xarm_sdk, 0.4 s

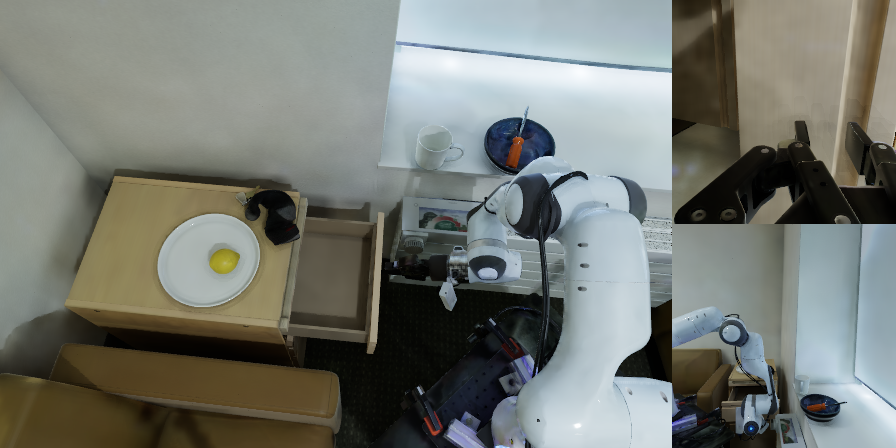R 483 -87 87, 68 65 -33, 24 23 94, 30. Camera 205 331 1321, 35 -28 -89, -64 -77 -1
arm.set_servo_cartesian([483.2, -87.2, 86.8, 109.6, -0.2, 133.7])
arm.set_gripper_position(304)

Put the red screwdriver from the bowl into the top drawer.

arm.set_servo_cartesian([471.2, -87.1, 94.7, 109.7, -0.2, 134.2])
arm.set_gripper_position(302)
